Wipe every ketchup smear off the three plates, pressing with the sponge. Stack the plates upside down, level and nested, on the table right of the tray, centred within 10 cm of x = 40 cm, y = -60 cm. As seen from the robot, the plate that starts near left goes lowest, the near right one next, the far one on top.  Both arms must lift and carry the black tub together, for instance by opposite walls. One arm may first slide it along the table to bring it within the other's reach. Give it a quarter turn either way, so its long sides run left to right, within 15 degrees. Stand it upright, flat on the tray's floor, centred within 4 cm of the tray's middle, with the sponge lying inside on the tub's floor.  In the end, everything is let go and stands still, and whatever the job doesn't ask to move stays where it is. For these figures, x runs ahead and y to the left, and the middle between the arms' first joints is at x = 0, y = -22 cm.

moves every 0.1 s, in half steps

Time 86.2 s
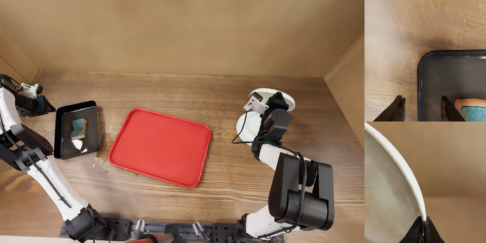C560 R592644364544500590500400500003 L352678367509594533595482524031

R498518500 L498516502
R498544500 L494536504
R498568498 L492554507
R498584496492500503498 L498566504
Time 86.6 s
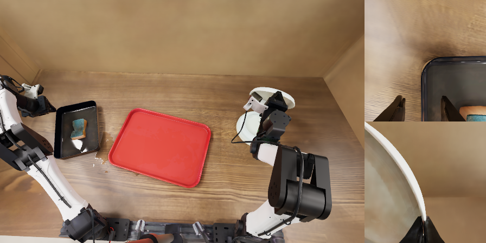C560 R593646366544495590499400495003 L351682369508593535596483524031

R495596490488500505498 L502568504
R495584488488500505498 L504558500494502496500
R495568486488500505498 L506544500
R497546486490500503518 L506530500
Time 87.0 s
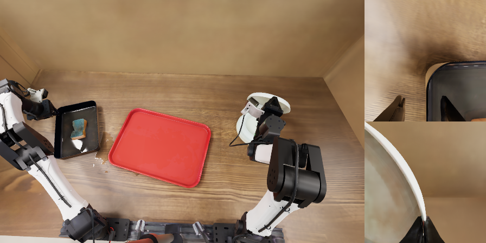C560 R593654366544496590499400496005 L350689369509594533595482524031

R497534486492500503518 L504518502
R495528486490500503532 L504514502
R493526486490500503521 L504512500
R488522473490500503510 L504512500
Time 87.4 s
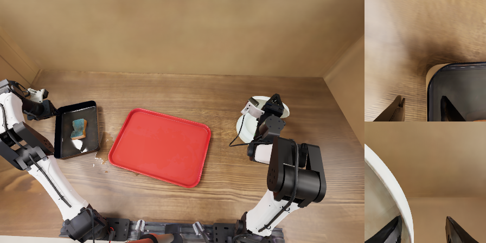C560 R593654366544496590499400496040 L350689369509594533595482524031

R485518461490500505500 L504512500
R476524441486500505500 L506512500
R467522430486500507500 L504510500
R463540426483500509500 L504506502
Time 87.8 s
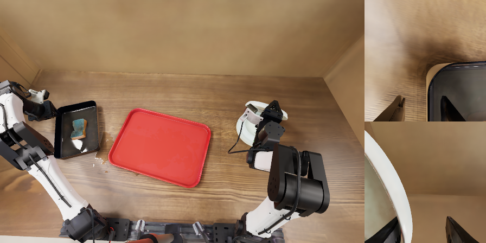C560 R590656358544502590501400502040 L351690369510594532595482524031

R463558430479500511500
R468574434477502514500
R468580436477502516500
R472584440477502516500
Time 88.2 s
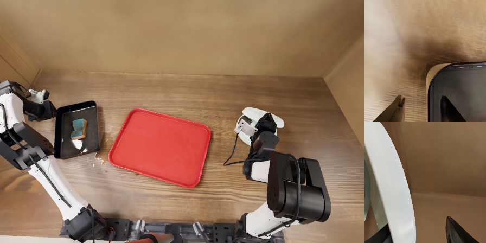C560 R585667349543514589505401513040 L351690369510594532595482524031

R474586444477502516500
R474584446477502516500
R474590446475502516500
R474584442475502516500
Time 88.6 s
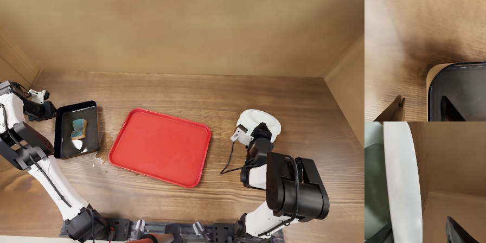C560 R582676343542524588510403522040 L351691369510594532595482524031

R474576440477504514500
R474560440481504511500
R474552440483504511500
R476534437483504513493
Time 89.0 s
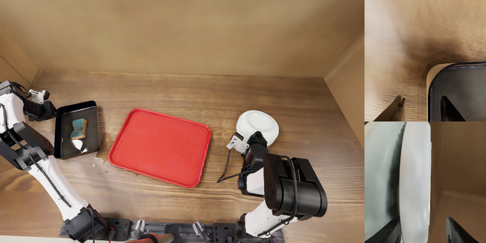C560 R578684336541534585514406531039 L351691369510594532595482524031

R476518437485506515493
R474482440487508521493
R474472442486512527500
R481464457496512524500
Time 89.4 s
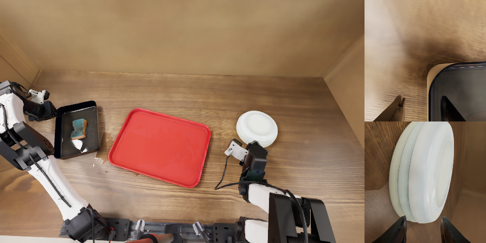C560 R574683327538549578523413543031 L351691369510594532595482524031

R488462475501512522500
R491470481497510520500
R489470483497510518500
R489470489501508518500
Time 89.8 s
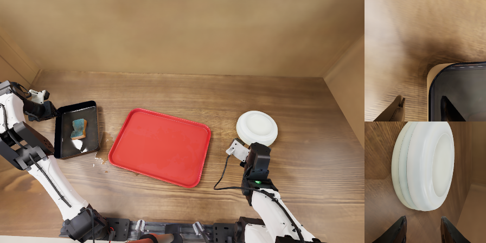C560 R573679323538556574533417546031 L351691369510594532595482524031

R489476491501506516500
R489486491499506514500
R489488491499504512500
R489488491499504512500
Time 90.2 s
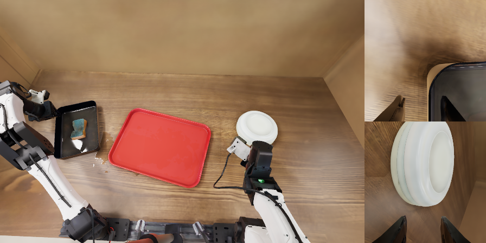C560 R573676322537559571538420547031 L351691369510594532595482524031

R487484491499504512500
R488486495499502512500
R490492497501502510500
R490498497503500508500
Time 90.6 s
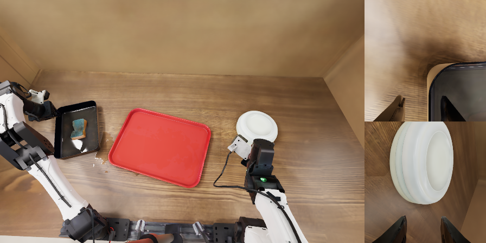C560 R572674322537561570541422547031 L351691369510594532595482524031

R492502495
R492504495
R491504493
R493506492
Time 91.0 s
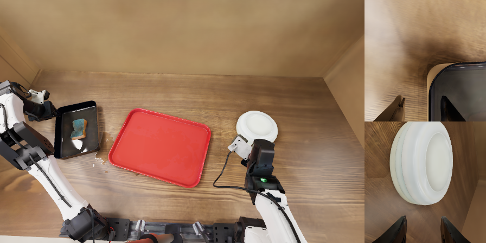C560 R572673322536561571543422546031 L351691369510594532595482524031

R494506494
R496508496
R498510496
R498508496
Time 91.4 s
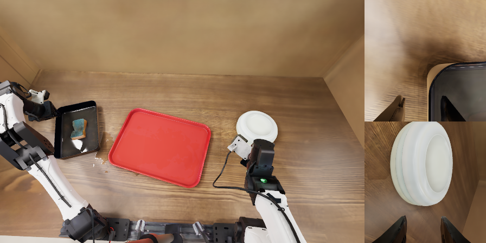C560 R571673322535561571543422545031 L351691369510594532595482524031

R500508496
R500508496
R500508496
R500508496
R506508506496500498500 L500498500500500500469
R513508519496498496500 L500498500500500500469
R527506546494494494500 L498498500500500502490
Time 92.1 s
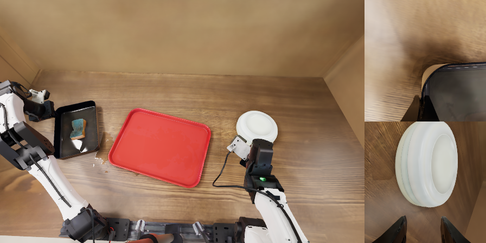C560 R572676322534563569544424548031 L351691369510594532595482524003

R539498570493492492500
R537484568497492490500
R537480574499490490500 L498500496
R541486579497488488500
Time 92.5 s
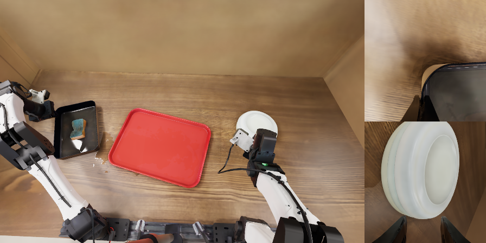C560 R576678331534566567541426553031 L351691369510594532595482524003

R543488577497490488500 L502500496
R541500575497488488500 L507502487500496500498
R543510577497488488500 L511504479500492500498
R536510564497490490500 L512504477498492498498
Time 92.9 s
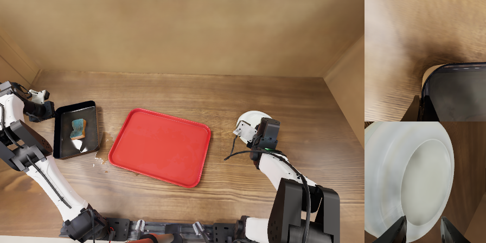C560 R582682341533568566536427558031 L351691369508593535595483525003

R531518548497490490500 L518506471496492496498
R527522542499492492500 L522506462494490494498
R524524534501494492500 L522506464491492493498
R520520523502496494500 L520506471491494493498
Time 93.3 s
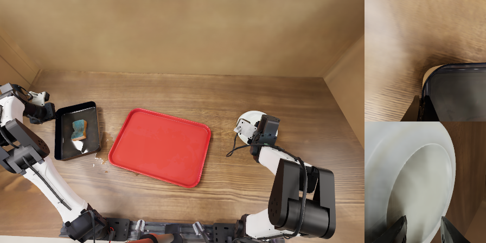C560 R584686347532566567531425559031 L352691367506593536595484527003

R513518507 L516506477491496493498
R510518497 L515506479492496495498
R507518485 L515506479492496495498
R502518476 L515506479491496493498
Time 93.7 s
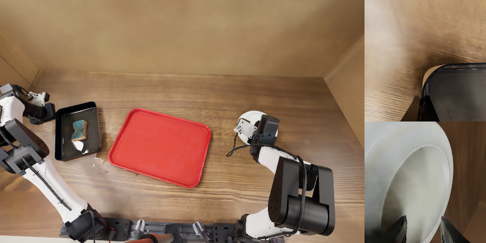C560 R584686347533565568531424558031 L352691367506593536595484528003

R500518466494500498500 L511504483494496494498
R497518456492500499500 L509504487496498496498
R497516454494500498500 L509504489
R495514454494500498500 L506504494
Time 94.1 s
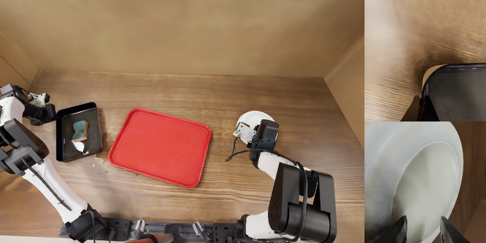C560 R583687342533566568531425558030 L353691365506594534594483530003

R493508454496500500500 L504504496
R493494456 L502504498
R485476449502506504500 L502504498
R478456445508510505500
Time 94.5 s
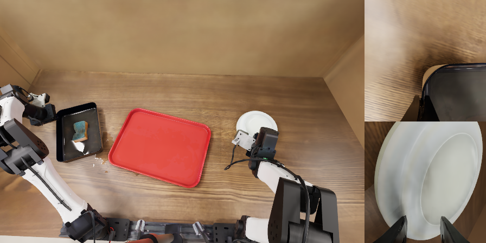C560 R580687333532568566532427560030 L353691365506594534594483530003

R481450461514510505500
R480452469516512505500
R482466467510512505500
R484470465508514505500
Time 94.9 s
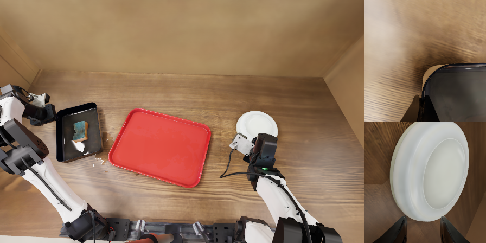C560 R575680327531566569537425555030 L353691365506594534594483530003

R490470473510514503500
R493476478510512503500
R497482482506510502500
R499486484504510502500
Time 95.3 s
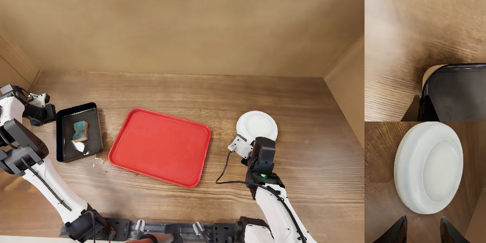C560 R572677324532564570540424551030 L353691365506594534594483530003

R499488486504508500500
R499488486504508500500
R499488486504508500500
R499488486504508500500
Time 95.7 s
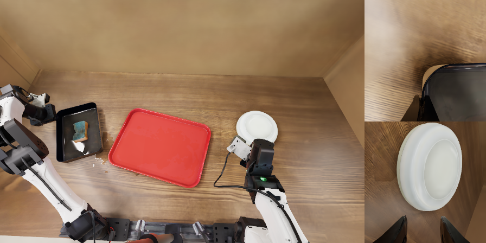C560 R570675322532563571542424549030 L353691365506594534594483530003

R501490490504508500500
R506494494504506498500
R508496495502506498500
R506498496
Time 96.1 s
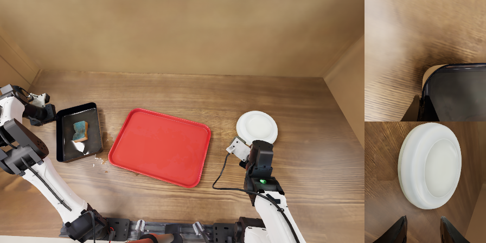C560 R570675321533563571543424548030 L353691365506594534594483530003

R506494500
R506496498
R506496498
R504496500
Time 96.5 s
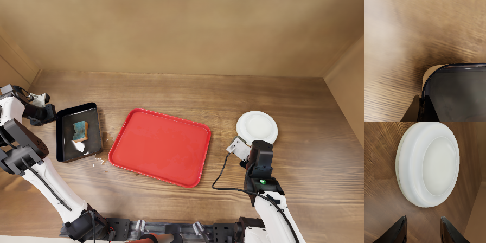C560 R571674321534562571543423547030 L353691365506594534594483530003

hold
hold
hold
hold
R484494501500500504500
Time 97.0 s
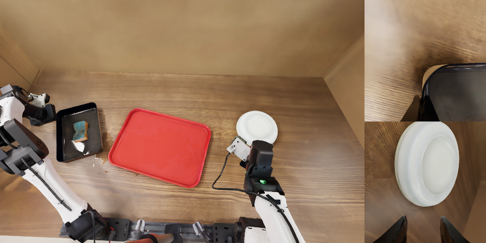C560 R570675320535562570543423547030 L353691365506594534594483530003

R466490502499502508500
R444476508501504514500
R433454517507508518500
R431442525513512521500
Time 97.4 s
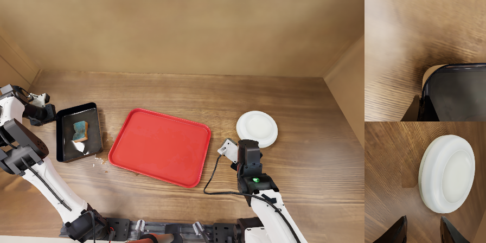C560 R560675318529569566546429553030 L353691365506594534594483530003

R429444525514516523500
R427454523510518523500
R423460523508518526500
R445466522509516521500
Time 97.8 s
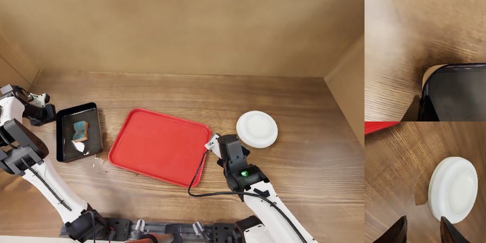C560 R546671320524572566555434552030 L353691365506594534594483530003

R443466522509516521500
R433470519505514522500
R417470522506514524500
R437472520507514522500
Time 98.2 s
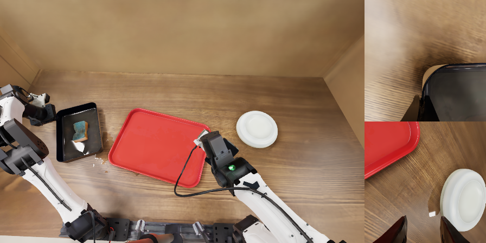C560 R535669320520574564562440550030 L353691365506594534594483530003

R437474520505514522500
R429476519503514522500
R411476522504512526500
R431478521505512522500
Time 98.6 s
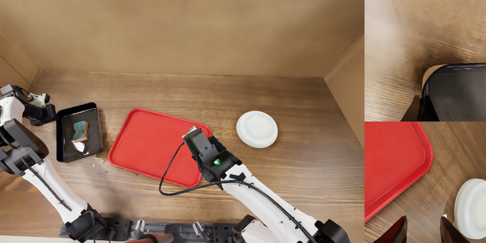C560 R523667321515576563569446549030 L353691365506594534594483530003

R433480519505512522500
R425482519503512522500
R411482520502512524500
R431484519501510520500
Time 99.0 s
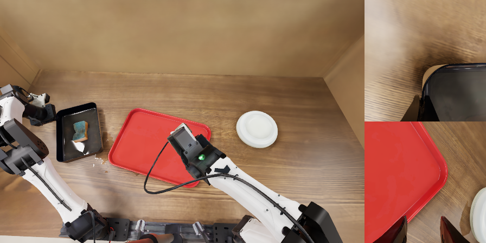C560 R511666322510578562575453546030 L353691365506594534594483530003

R429484519501510522500
R421486517502510524500
R405488516500508526500
R425492513499508522500
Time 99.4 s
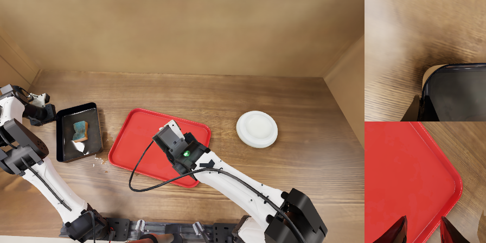C560 R500665324505578562581460543030 L353691365506594534594483530003

R423494513497508522500
R417494514498508524500
R401494515498506526500
R423496511497506522500
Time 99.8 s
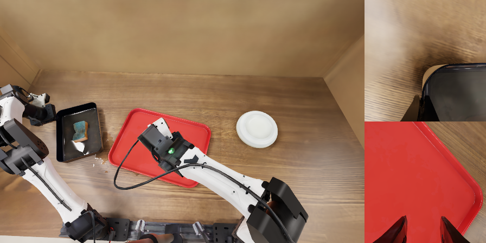C560 R487665325500579561586469541030 L353691365506594534594483530003

R421496513497506522500
R415496516497506522500
R401498515496506524500
R421500511495504520500
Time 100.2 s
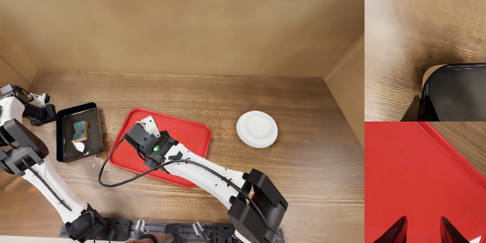C560 R475665326494579561589477539030 L353691365506594534594483530003

R423500511495506522500
R415500512497506522500
R401504513498506524500
R420506509497504520500
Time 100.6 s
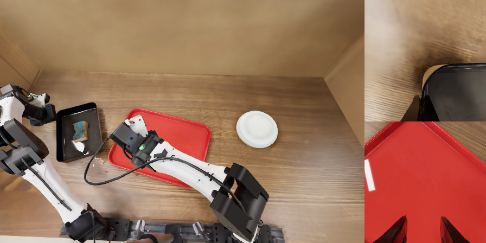C560 R463666327488579560592486537030 L353691365506594534594483530003

R421506511495504522500
R413502516498504524500
R397504517498504526500
R416508510497504520500
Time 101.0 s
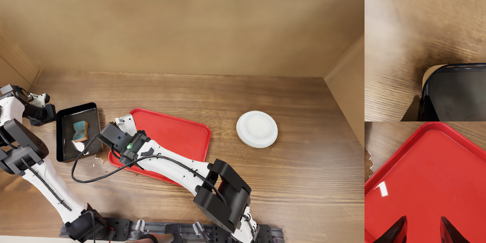C560 R451667328482578559594495535030 L353691365506594534594483530003

R419512511495504520500
R413510514498504524500
R401514515498504526500
R420516509497504520500
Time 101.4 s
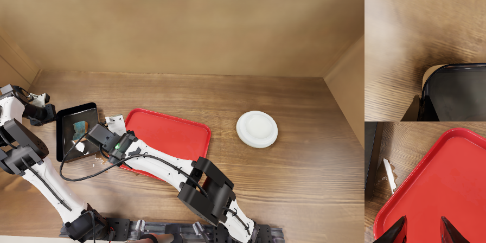C560 R439669330476577559594505532030 L353691365506594534594483530003

R420520509495502518500
R415520514497504518500
R405526514497504518500
R426526507497502514500
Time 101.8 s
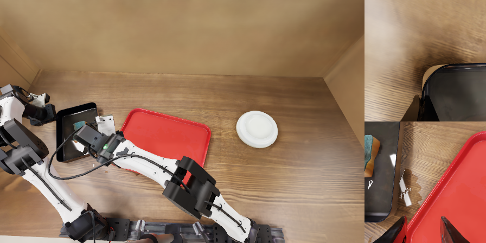C560 R426672332471575559594513530030 L353691365506594534594483530003

R438532506497500510500
R445530510497500508500
R445528512498500506500
R450532507
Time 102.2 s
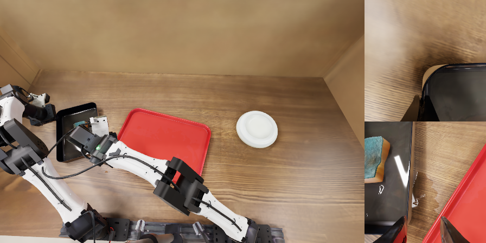C560 R419675333469574559594517529030 L353691365506594534594483530003

R456530503
R466524504498500504500
R472520506
R476518506
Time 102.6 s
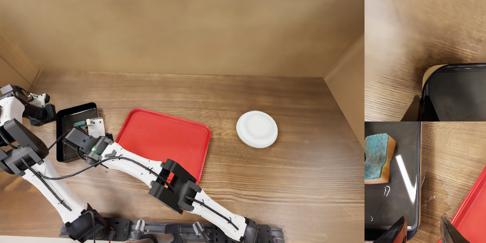C560 R414678333468574559594518529030 L353691365506594534594483530003

R476520506
R478524503
R478526503
R480524503
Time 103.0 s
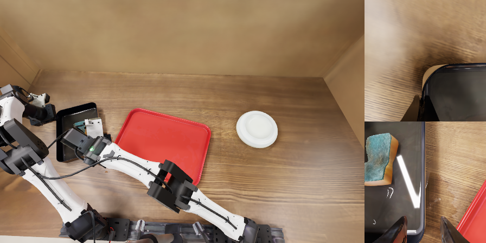C560 R412679333468575558594518529030 L353691365506594534594483530003

R484518503
R488514503
R492512503
R492512505
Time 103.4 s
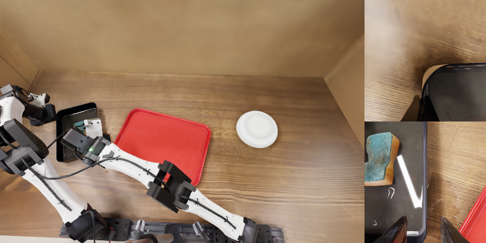C560 R411680333468575558594518529030 L353691365506594534594483530003

R492514503
R492512503
R494512502
R496508502
